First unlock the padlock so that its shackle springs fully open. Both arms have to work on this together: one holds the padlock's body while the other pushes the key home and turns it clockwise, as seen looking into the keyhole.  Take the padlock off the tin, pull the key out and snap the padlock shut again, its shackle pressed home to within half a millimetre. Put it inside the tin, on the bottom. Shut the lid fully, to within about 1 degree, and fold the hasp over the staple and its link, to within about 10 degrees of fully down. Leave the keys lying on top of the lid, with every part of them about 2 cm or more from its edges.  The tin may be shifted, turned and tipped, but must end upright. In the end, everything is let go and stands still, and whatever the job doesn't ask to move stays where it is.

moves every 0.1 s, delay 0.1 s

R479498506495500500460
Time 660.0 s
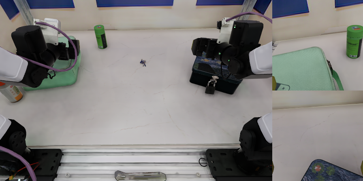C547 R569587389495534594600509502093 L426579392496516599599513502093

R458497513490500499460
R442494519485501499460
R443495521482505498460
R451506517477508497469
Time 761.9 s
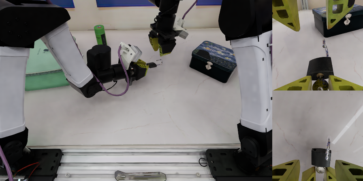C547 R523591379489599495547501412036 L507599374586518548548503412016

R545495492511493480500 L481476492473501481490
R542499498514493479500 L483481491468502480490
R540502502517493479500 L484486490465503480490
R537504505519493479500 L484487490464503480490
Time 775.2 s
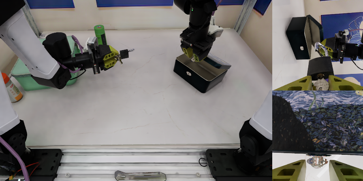C547 R552588369513599510561500421023 L484586372595504531506400495016

R522471514491494505490
R524474516492494505490
R525477518492494505490
R526480520492494505490
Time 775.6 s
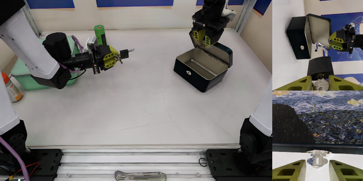C547 R561578375507600505560500420023 L484586372595504531506400495016

R517488513494493504490
R508495504495493502490
R500499497496493501490
R498499499498494501490
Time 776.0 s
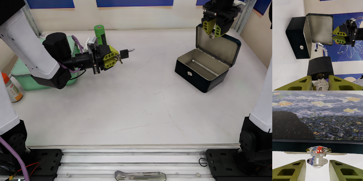C547 R566575378504600500561498421023 L484586372595504531506400495016

R498499501499495501490
R498500502499496500490
R498500502499497500490
R499500502
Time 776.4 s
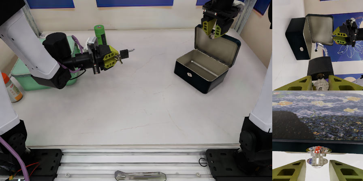C547 R565575378503600499563498423023 L484586372595504531506400495016

hold
hold
hold
hold
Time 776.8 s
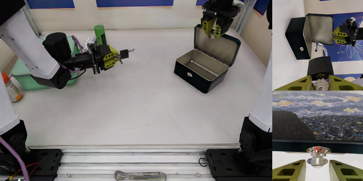C547 R565575378503600499564497423023 L484586372595504531506400495016

R500500500500500500514
R500500500500500500513
R500500500500500500512
hold
hold
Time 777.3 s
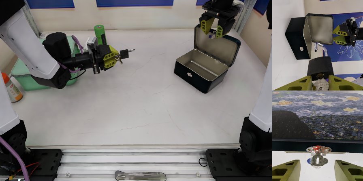C547 R565575378503600499564497424035 L484586372595504531506400495016

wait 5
R492498494504500496500
R484495488508500491500
R475494483511492490512
R471487485517485491512
R471486491520472495507
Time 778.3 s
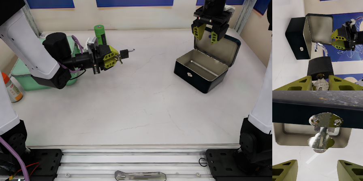C547 R557577371509600500572493431046 L484586372595504531506400495016

R471491496520462498500
R468498503519453499500
R465502509519448500500
R461504514519445501500 L501502500
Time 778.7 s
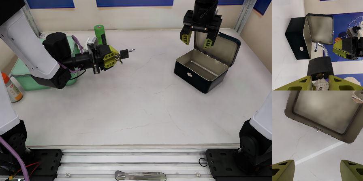C547 R546579367507599514596498472047 L484586372595504531506400495016

R457503517519443502500 L502503500
R453503518519442506500 L504508499501502503490
R451503518518442509500 L505513498501504506490
R451503518517443516500 L507519497502507510490
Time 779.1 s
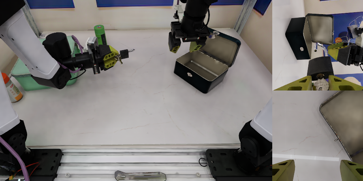C547 R537585369496598522598499519047 L484587372595505531508401494016

R449501518516443522500 L510522496502510513490
R449501517514443527500 L512519495503512513490
R452503516512444530500 L512516494503512512490
R455508513509444531500 L510510493502510508490
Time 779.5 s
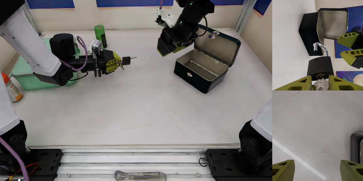C547 R525588373466592518573514566047 L486594372595517525520402491016

R455508509508444532500 L508506494502507504490
R456500507509444534500 L506500495501506501490
R459494504510444536500 L505496497501505500490
R467494495507444535500 L505496497501504499490
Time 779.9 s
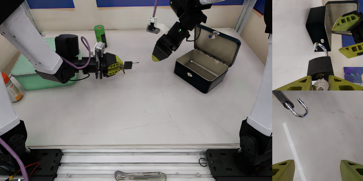C547 R513595378440580495525525594047 L486597371595521522524403490016

R473496487504445534500 L505495498501504499490
R484494482501461526500 L505494498501504499490
R493489479499477518500 L504494498501504499490
R499484479497489512500 L504495498501504499490
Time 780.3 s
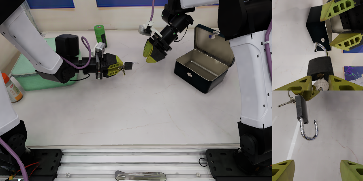C547 R506598377432566468475520595047 L487597370596521521523403489016

R498483488498496509500 L503496499
R497486494498499507500 L502498499
R498488496497500506500
R499490497498501505500
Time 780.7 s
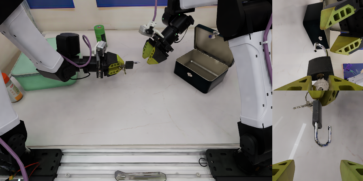C547 R506596375430563465471520594047 L488596370596520519522403488016

R499492498499501503500
R500495500
R500497499
R500497499
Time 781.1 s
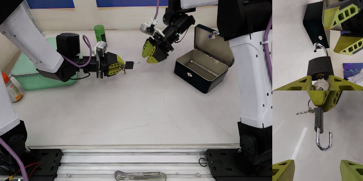C547 R505595375428560465471520594047 L488596370596520518522403488016

R500498499
R501498499
R501498499
R500498499
hold
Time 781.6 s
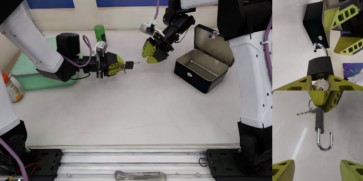C547 R506594375428560465471520594047 L488596370596520518522403488016

hold
hold
hold
R500502501
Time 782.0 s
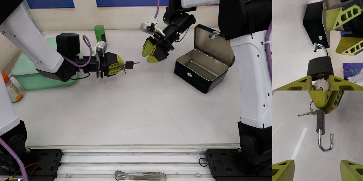C547 R506594374428560465472520594047 L488596370596520518522403488016

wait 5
R495504500497500500500
R491507499494500500500
R488510498493500500500
R487512498493501500500
R486515495492500500500
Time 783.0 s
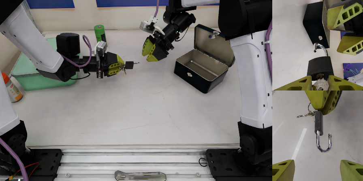C547 R505593375428560466473521594047 L488596370596520518522403488016

R487515496493500501500
R488517497494500501500
R488518498495500501500
R487519497495500501500
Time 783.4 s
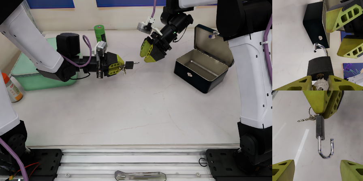C547 R503593374428560465474523594047 L488596370596520518522403488016

R486521495495499501500
R489520495495499501500
R491518497496499501500
R493517498496500501500
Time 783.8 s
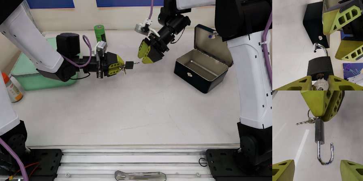C547 R501594373428560464473524593047 L488596370596520518522403488016

R494517498495500501500
R494516498495500501500
R494514498496499501500
R495513498497499501500
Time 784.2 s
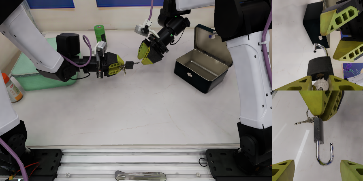C547 R501597373428559463474526593047 L488596370596520518522403488016

R496508499
R497502500
hold
hold
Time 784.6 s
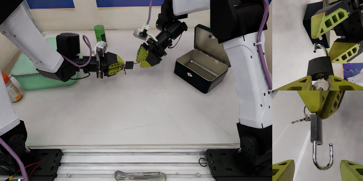C547 R499599373427557462473527592047 L488596370596520518522403488016

hold
hold
R500500499499500500494
R500499498499500500494
R499499498498500500490
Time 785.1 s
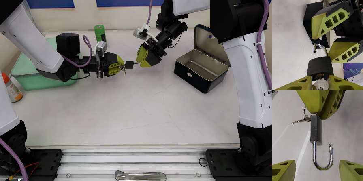C547 R499599373427557462473527592042 L488596370596520518522403488016

R499499498498500500494
R499500497498500500492
R500501497499500499494
R500501497499500499492
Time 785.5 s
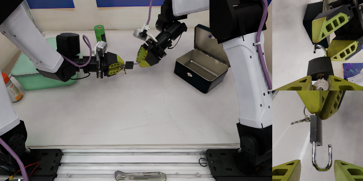C547 R499599373427557462473528592031 L488596370596520518522403488016

R500502496500500498495
R500503496499500497491
R500504495499500497493
R500503496500500497489
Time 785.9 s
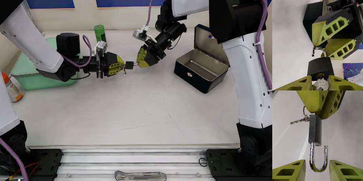C547 R499600373427557462473527592020 L488596370596520518522403488016

R501504496500499496492
R502503497500500496491
R503502497500500496495
R503502498500500496500
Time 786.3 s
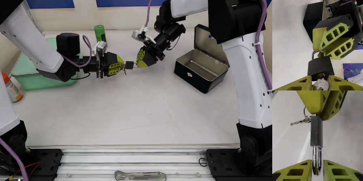C547 R498600372428557461472528592007 L488596370596520519523403488016

R504502498500500496500
R504502498500500497500
R504502499500500497500
R504501499
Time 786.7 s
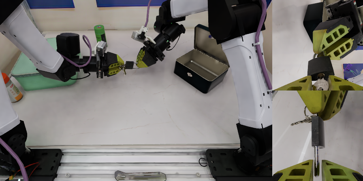C547 R498601371428558461473529592007 L488596370596520519523403488016

R503499500
R502498500
R501498500
R501497500
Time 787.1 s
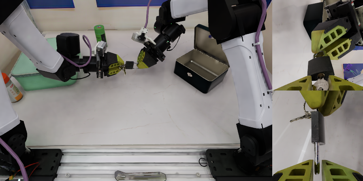C547 R499601371429559461473529592007 L488596370596520519523403488016

R501497499
R500497499
R500497499
R500497500
R500497500
R500497500
R500497500
R500497500
R500497500
R500497500
R500497500
R500497500
R500498500
R500498500
R500498500
R500498500
R500499500501500500493
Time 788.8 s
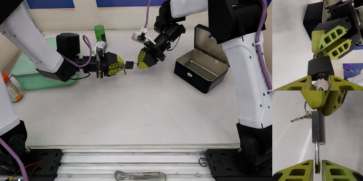C547 R499601371429559461473529592007 L488596370596520519522403488016

R500500500500500500493
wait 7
R497498499500500501496 L501500500499499500490
R494496498500500502496 L501500499498500500490
R491494497500499503496 L502501499497500499490
R488493497500499505496 L503501498496500499490
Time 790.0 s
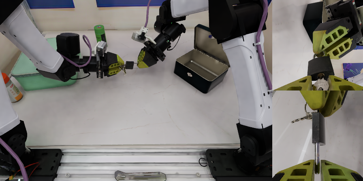C547 R499601371429559461473529592004 L488596370596520518522403489016

R486491496500499506496 L504501498495500499490
R483489495500499507496 L505501498495500499490
R483488495500499507496 L504501498492499498490
R483488496500498507496 L504502498490499497490
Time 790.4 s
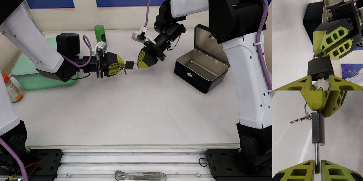C547 R499601371429559461474530592004 L488596370596520518522403493016

R483488496501498507496 L504502498488498497490
R482488496501498508496 L504502498487498496490
R482488496501498508496 L504502498486498496490
R481488495501498508496 L504503498486498496490
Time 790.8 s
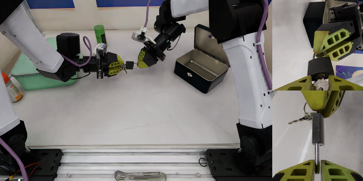C547 R499600371429559461474530592004 L488596370596520518519402506016

R481488495501498508496 L504503498486498496490
R480488495501498508496 L505503497487498496490
R480488495501498508496 L504503497486498496490
R479488494501498509496 L504504497486498496490
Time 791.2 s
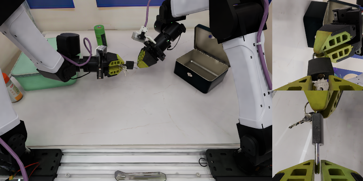C547 R499600371429559461475530592004 L488596369597519518516403517016

R479488494501497509496 L504504497486498496490
R478488494501497509496 L504505497486497496490
R474485493501497511496 L505505497493499498490
R471481491501496513496 L506506496500501500490
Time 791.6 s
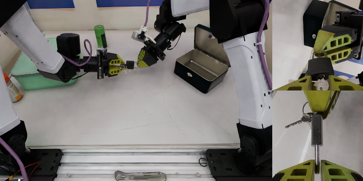C547 R499600371429559461475530592004 L488596369597518517513405528016

R468478490500496515496 L507506495506502502490
R465474488500495517496 L509506495509503503490
R466475489500496517496 L508506495508503503490
R467475490500496516496 L508506496506502502490
